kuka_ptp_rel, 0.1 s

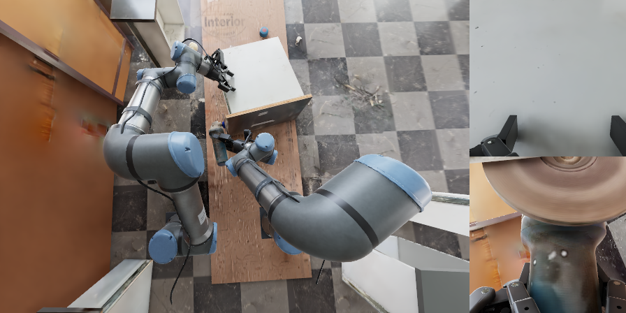R joints -58 -114 -127 -138 -122 -88, 454 47 189, 39 88 -27, -32 -15 -94, 57. L joints -88 -138 -71 -68 40 87, 752 -62 221, -5 -77 -64, -99 -5 13, 88. Camera 267 -24 975, 11 -3 -99, -5 -100 2

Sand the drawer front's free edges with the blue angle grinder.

R: PTP_REL {A1 -0.11, A2 0.46, A3 0.31, A4 -0.75, A5 -0.16, A6 0.04}
R: GRIP(16.0)
L: GRIP(87.1)
